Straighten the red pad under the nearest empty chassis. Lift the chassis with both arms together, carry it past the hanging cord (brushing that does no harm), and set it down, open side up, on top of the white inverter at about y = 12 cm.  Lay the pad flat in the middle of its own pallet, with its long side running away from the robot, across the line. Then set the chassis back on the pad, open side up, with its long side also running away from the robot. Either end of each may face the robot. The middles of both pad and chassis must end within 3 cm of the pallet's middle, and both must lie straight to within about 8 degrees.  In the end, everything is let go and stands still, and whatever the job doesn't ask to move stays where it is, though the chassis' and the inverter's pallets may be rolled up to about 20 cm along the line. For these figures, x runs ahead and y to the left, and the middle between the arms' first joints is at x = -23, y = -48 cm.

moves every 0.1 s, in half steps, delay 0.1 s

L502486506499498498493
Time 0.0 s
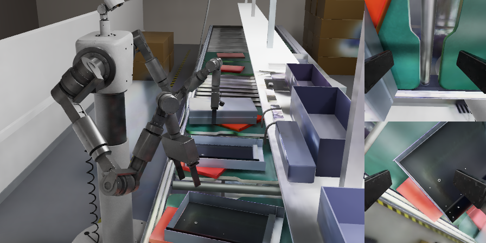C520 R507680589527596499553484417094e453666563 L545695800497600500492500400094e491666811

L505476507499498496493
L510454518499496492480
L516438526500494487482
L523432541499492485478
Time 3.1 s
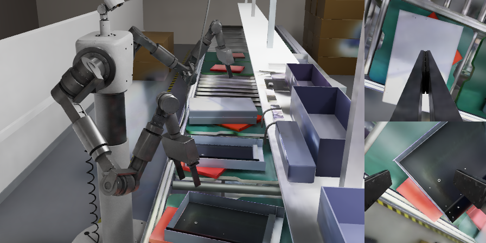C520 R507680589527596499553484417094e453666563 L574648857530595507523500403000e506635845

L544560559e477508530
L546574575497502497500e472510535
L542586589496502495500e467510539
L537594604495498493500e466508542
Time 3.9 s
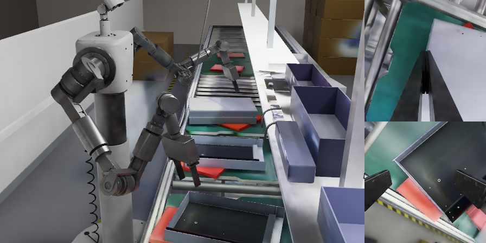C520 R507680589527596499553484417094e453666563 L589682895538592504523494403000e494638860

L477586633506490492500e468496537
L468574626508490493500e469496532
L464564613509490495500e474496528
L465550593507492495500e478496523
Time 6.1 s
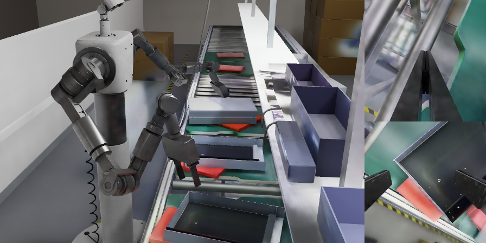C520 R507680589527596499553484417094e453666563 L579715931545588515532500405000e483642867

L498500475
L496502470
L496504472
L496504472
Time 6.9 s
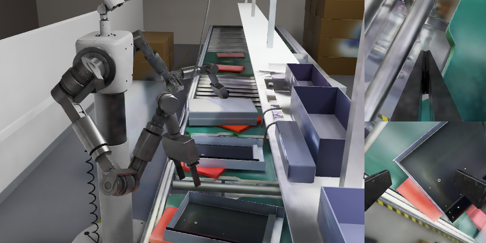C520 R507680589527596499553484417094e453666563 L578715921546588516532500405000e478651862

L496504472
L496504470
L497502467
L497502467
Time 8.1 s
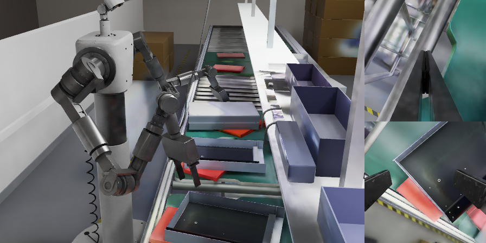C520 R507680589527596499553484417094e453666563 L576715904546588516533500405000e474662853

L496502470
L498502469
L496504472
L498504469
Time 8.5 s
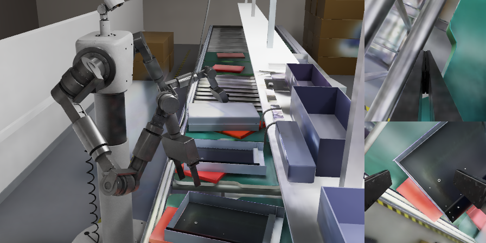C520 R507680589527596499553484417094e453666563 L576715898546588516533501405000e472665850

L498502469
L496502470
L495504468
L495504468
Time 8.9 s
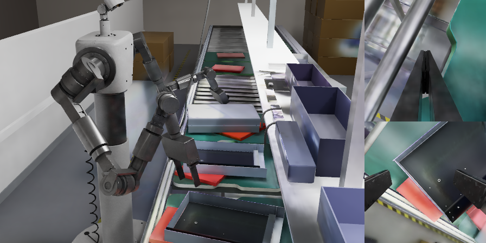C520 R507680589527596499553484417094e453666563 L575715893546588516533501405000e471667847

L496502470
L496502470
L496504472
L496496472
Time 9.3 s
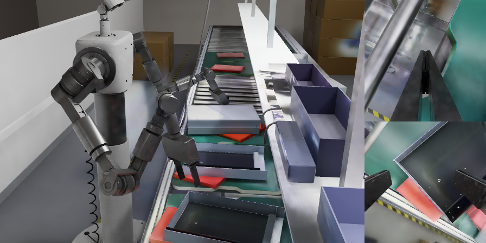C520 R507680589527596499553484417094e453666563 L574715887546588516533500405000e470670844

L496488472
L496470478499500503514
L498452484499502503506
L496436463499510504500
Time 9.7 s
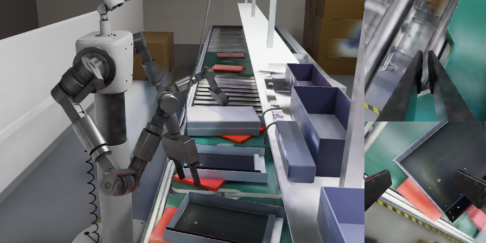C520 R507680589527596499553484417094e453666563 L573712881544589515532500405007e471670842

L487428445498514507500
L485426433497516510512
L486424431497518510512
L486428431499518509511
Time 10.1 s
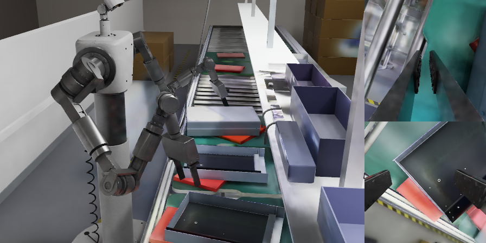C520 R507680589527596499553484417094e453666563 L570697869540591509522500403013e477667842

L484434431499516509507
L483436423499516509511
L483436415498518507509
L482436413500518506511
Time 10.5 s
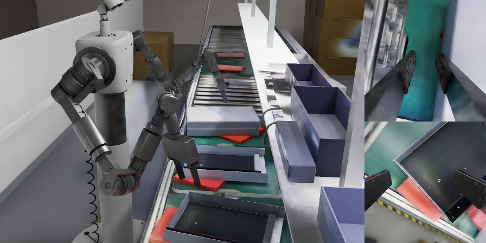C520 R507680589527596499553484417094e453666563 L566683854535594504510501400029e485662840

L480438414501518508508
L481440416499518509509
L484442419498518507507
L487452434500514506507
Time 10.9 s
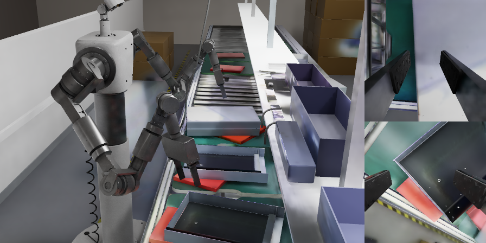C520 R507680589527596499553484417094e453666563 L562670836529596499496500400044e495657834

L489460446499512504505e535476462
L494478470501506502500
L499494492
hold
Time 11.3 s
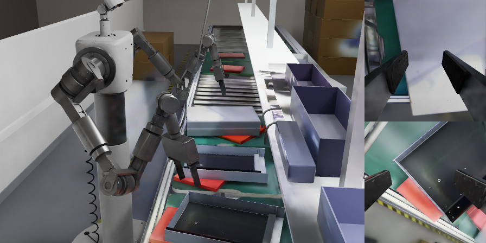C520 R507680589527596499553484417094e453666563 L560664827527596497490500401049e501653828

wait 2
L507504489e502500495
L524514460498500501500e507500483
L544528421497498503500e513500464
L560540381e517500447
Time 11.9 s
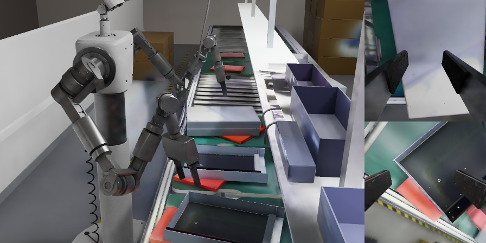C520 R507680589527596499553484417094e453666563 L564666821525597497491500400049e502653825

L568550344e518498432
L566558315500500500500e519496421
L558562293501500497500e517494411
L545562280502500493500e515492405
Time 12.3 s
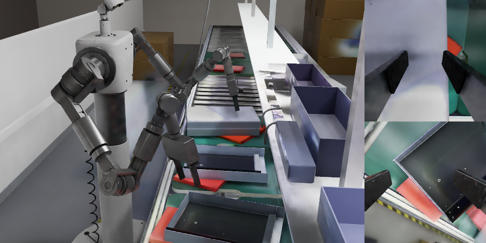C520 R507680589527596499553484417094e453666563 L577677787525597497492499400049e505652811

L529558276500502489500e511488405
L514552283502504487500e507486406
L503544299501504485500e503482412
L494534322498504484500e500484422
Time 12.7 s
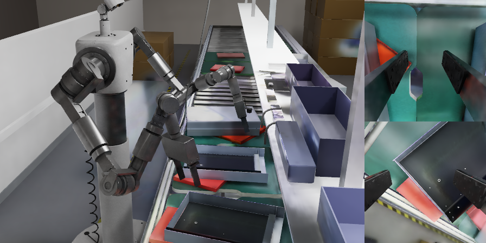C520 R507680589527596499553484417094e453666563 L583690742533595498492501400049e507650792

L488524353497506484500e496486436
L489516391498506488500e497488450
L493508439500502494500e498490469
L496502476e500496487
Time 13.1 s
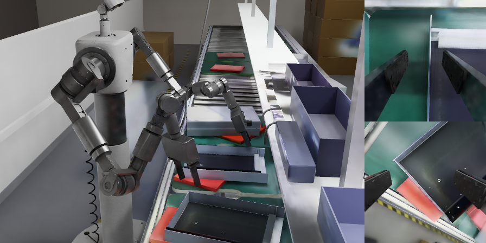C520 R507680589527596499553484417094e453666563 L581695714541591496489500401049e507647779

L501500496
hold
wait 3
R503504508502496499500e498502501
R511512530504482499500e494506502
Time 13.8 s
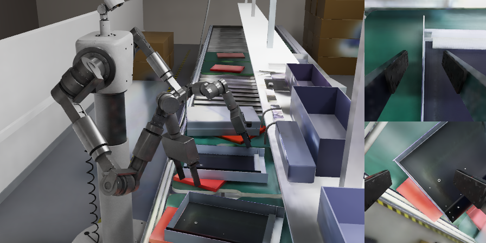C520 R507680590528596499554484417094e453667563 L581695713542591496489500401049e507646778

R518524564510466499500e489510506
R520536597516454498500e484514508
R515542626524444496500e478518510
R506540649530440494500e472522512
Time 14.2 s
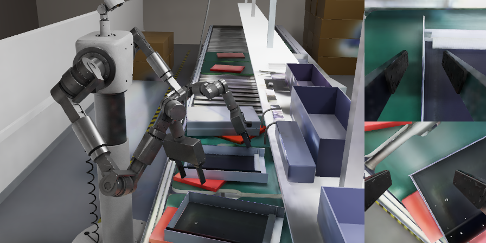C520 R511685605528595515574489434094e450669564 L581695713542591496489500401049e507646778

R492536664538442493500e471522513
R482526670544446493500e469522513
R474514666546452492500e469522513
R472502654548462491500e471520513
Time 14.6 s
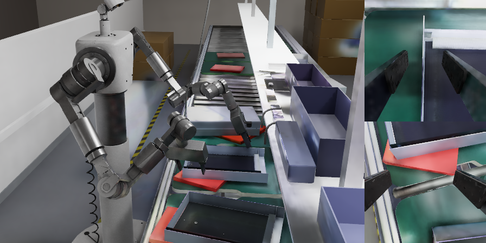C520 R509691640519583552595498469094e444673566 L581695713542591496489500401049e507646778

R475492634547472494500e470518511
R480486611543482495500e474516511
R486484586535488496500e477514508
R491490558525494498500e483510506
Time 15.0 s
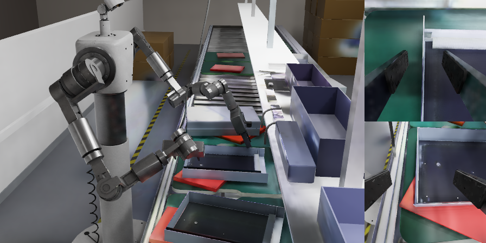C520 R505690666510561578599499487094e438677568 L581695713542591496489500401049e507646778

R497494533515498499500e489506504
R498498511506500500500e494502502
hold
hold
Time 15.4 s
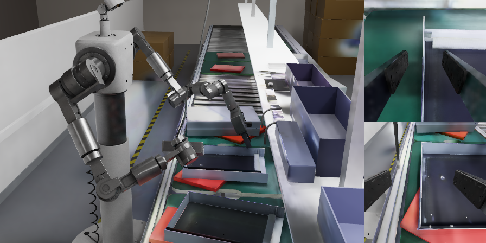C520 R504688673510554584599500489094e436678569 L581695713542591496489500401049e507646778

hold
hold
R499506504500500500487 L498502501
R498512507500502500487 L499504503
R496518512500502500474 L498508505500504500500
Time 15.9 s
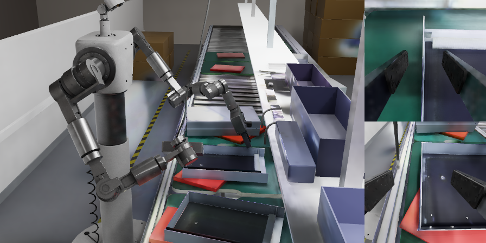C520 R504689673510553584599500489085e435678569 L581695713542591496489500401049e507647778

R492522513500502500478 L498510507
R493524511500502500478 L498518507
R496528508500502500484 L497522503
R498518505500502500494 L498516501
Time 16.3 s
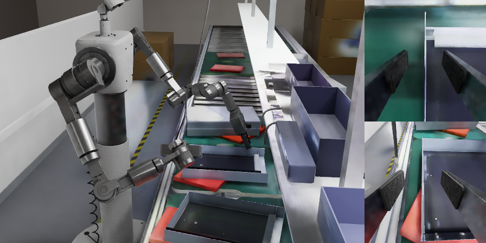C520 R503694675511553584599499487052e432680571 L581697714542591495488500401049e507648780

R499518503500500500490 L500518500500502500490
R500526500500500500490 L500524500500502500490
R500520500 L499520503500500500495
R500518500501500502488 L499520503500500500487
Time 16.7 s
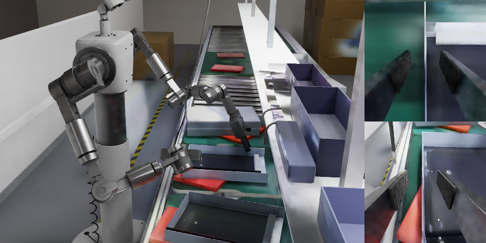C520 R503698676512553584599499487041e430681572 L581701714542591495487500401041e505650780

R500522500500500500488 L500524500500500500488
R498522501500500500488 L500522500500500500489
R498518501500500500491 L500518500500500500492
R500508500500500500474 L500510500500500500474
